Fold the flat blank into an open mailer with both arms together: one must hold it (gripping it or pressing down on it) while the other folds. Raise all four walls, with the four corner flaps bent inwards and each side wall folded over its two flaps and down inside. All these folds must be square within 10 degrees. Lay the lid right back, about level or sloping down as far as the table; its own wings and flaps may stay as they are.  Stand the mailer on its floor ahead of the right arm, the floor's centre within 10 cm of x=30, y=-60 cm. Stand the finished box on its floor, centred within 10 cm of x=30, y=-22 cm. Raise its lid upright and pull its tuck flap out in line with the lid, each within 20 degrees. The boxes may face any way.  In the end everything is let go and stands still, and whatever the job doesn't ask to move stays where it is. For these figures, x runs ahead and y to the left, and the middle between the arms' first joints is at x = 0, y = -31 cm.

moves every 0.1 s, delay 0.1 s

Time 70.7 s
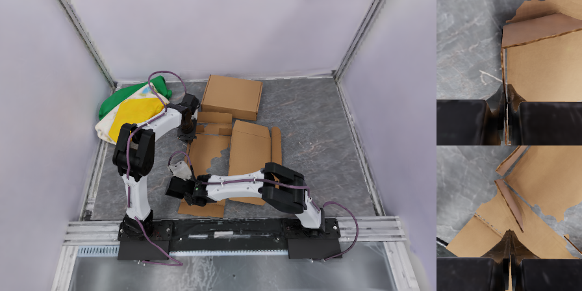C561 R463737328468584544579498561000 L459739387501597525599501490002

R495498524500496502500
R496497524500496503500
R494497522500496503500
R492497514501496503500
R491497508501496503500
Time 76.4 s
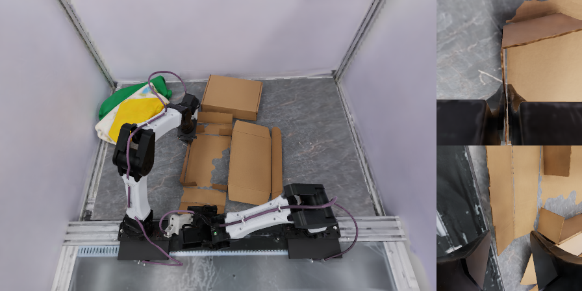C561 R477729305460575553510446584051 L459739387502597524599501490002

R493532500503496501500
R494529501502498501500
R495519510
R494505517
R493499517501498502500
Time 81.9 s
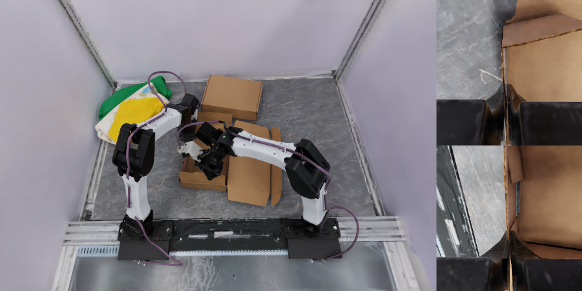C561 R480722337449584480511530595001 L459739387501597524599501490002

R498502497497499501499
R498502497
R498501498
hold
hold
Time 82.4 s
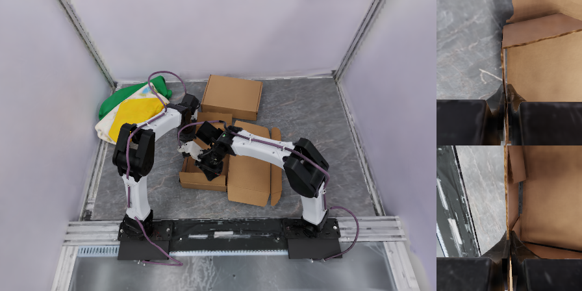C561 R480722336449583477510533594001 L459739386501597524599501490002

hold
R499500500501500500540
R499500500501500500540
R499500500501500500540
R499500500501500500535
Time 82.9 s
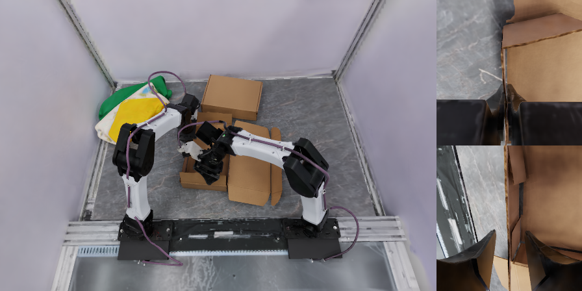C561 R480723336449583477510533594040 L459739386501597524600501491002

R500500500501500500531
R500500500501500500520
hold
hold
hold
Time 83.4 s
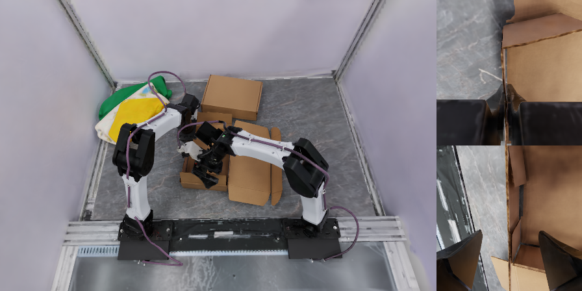C561 R480722336448582477510533594073 L459739386501597524600501491002

hold
R502483502505500498500
R502465505510500498500
R499459492512500498500
R498457479512500499500
R502467476509501499500
R504483480506503498500
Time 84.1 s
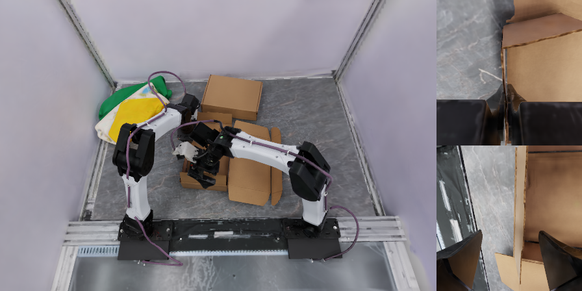C561 R477715333449585483506523597073 L459739386501597524600501491002

R506500489504505498500
R509515503502506497500
R510523514501505497500
R509526521501504498500
R507528527502504499500
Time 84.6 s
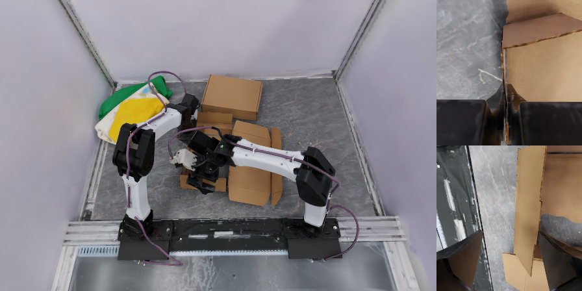C561 R477715329450585487506519598073 L459739386502597524600501490002

R507537525503503498500
R506541519504502498500
R504532512504501499500
R502527508507501499500
R500522507509501500500
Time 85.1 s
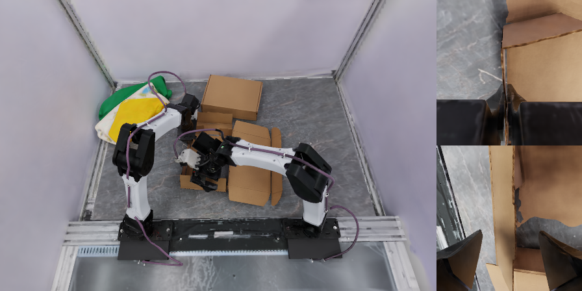C561 R479726335451586490509517598073 L459739386502597524600501490002

R500522504510501499500
R501520502508501499500
R500515501508501499500
R500512502507501500500
R501512501507502499500
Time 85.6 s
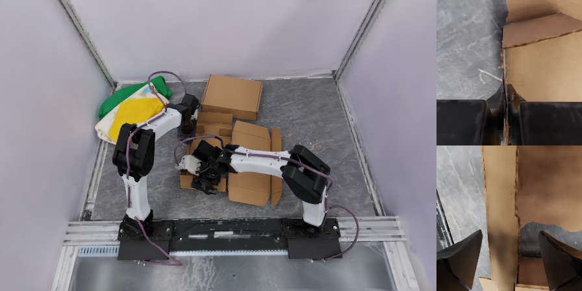C561 R479733334451587496509509599073 L459739386502597524600501490002

R501511500506502499500
R501510500506502499500
R502509500506502499500
R503507501504502499500
R504505502503503499500
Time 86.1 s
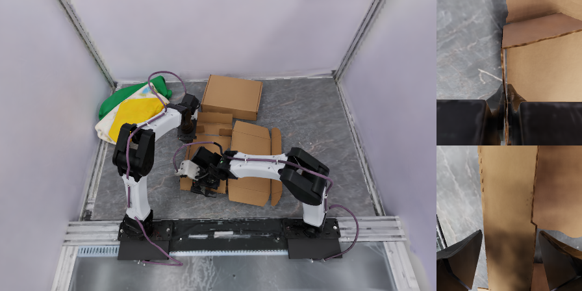C561 R478736333451587501507503600073 L459739386502597524600501490002

R504503504502503500500
R504502504502503500500
R504502503
R504501502
R504501502
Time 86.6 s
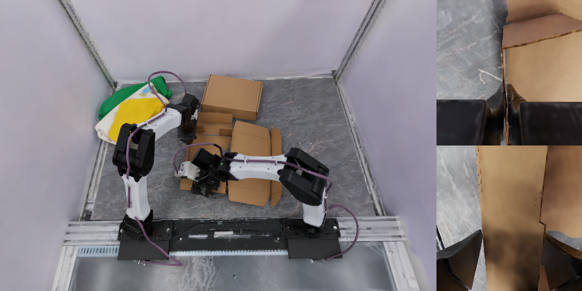C561 R478737333451587502508502600073 L459739386502597524599501490002

R503499501
R501497501
R499496501
R499495501
R499495501
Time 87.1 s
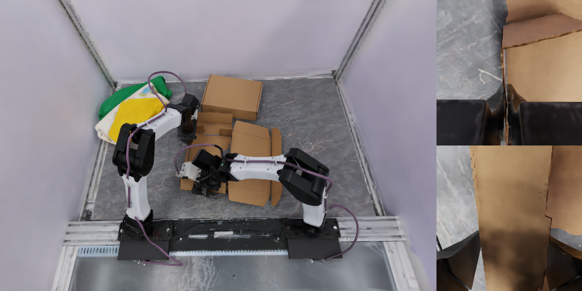C561 R479738334453588504510501600073 L459739386502597524599501490002

R499496501
R499497501
hold
hold
hold
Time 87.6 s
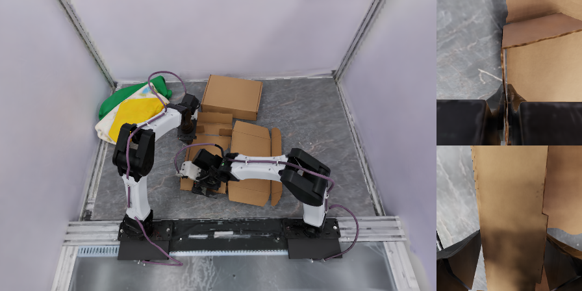C561 R479737334452587504510501600073 L459739386502597524599501490002

R500500503499500500495
R501500506499500500495
R500500505499500500492
R500500503499499500492
R499500502499499500492
R498500501499498500492
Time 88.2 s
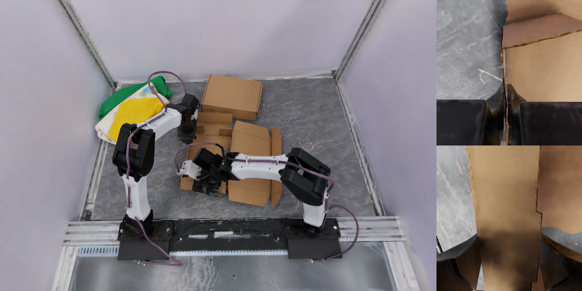C561 R479737334452587505511501599062 L459739386502597524599501490002

R498500501499498500492
R499500501500498500492
R499500501500499499492
R499500502500499499492
R499503502500499499492
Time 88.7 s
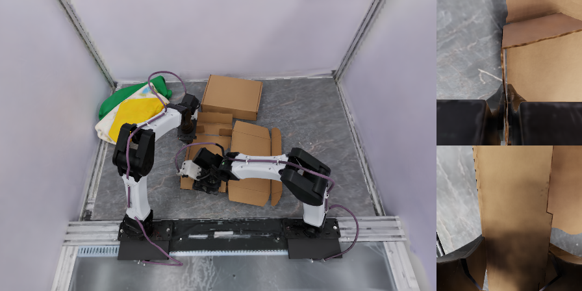C561 R479737334451587504510502599049 L459739386502597524599501490002

R499507502500499499492
R499511501500500499492
R500514501500500499492
R500514501500500499492
R500514501500500499506
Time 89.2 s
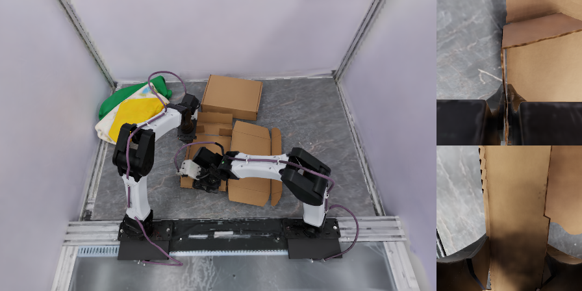C561 R479736334451587503509502600044 L459739386502597524599501490002

R500514501
R500514501
R500514501
R500514501
R500514501
R500513501
R500513501
R500513501
R500513501
R500513501
R500513501
R500507501501501499529
R499500501501501499529
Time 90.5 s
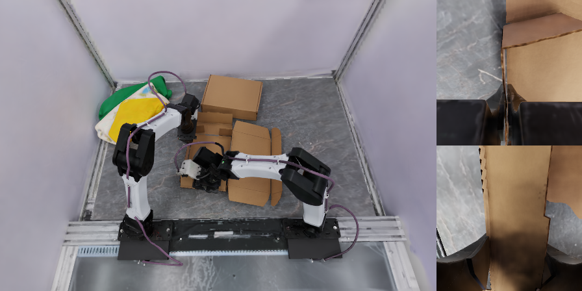C561 R479736334451587503509502600047 L459739387502597524599501490002

R500490500501501499523
R501478499
R502464497
R503453495
R505444493
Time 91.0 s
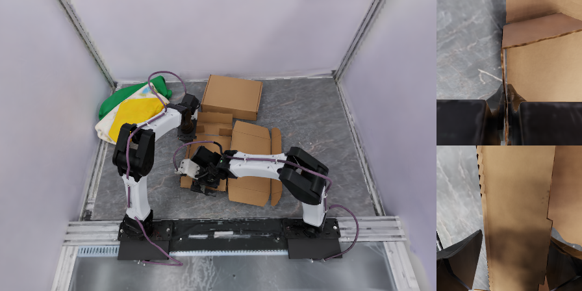C561 R478735335452588503509502600072 L459739387502597524599501490002

R506439492
R508438491
R510442488
R512458487
R511473487499501497500
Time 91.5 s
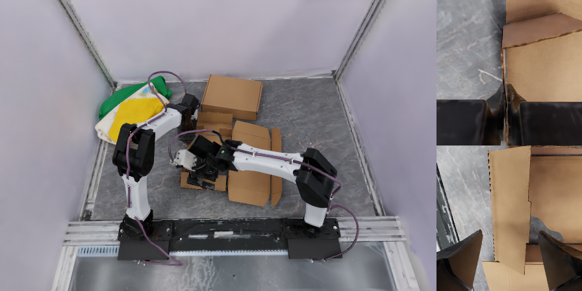C561 R477717336450586504509500600072 L459739387502597524599501490002

R511484488499501497500
R509488490
R506487491
R504486492
R503486493
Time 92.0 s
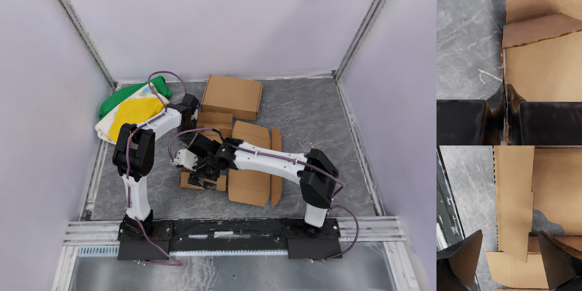C561 R479715334453588503509501600072 L459739387502597524599501490002

R501487496
R501491500
R500498501
R500503501
R500504500
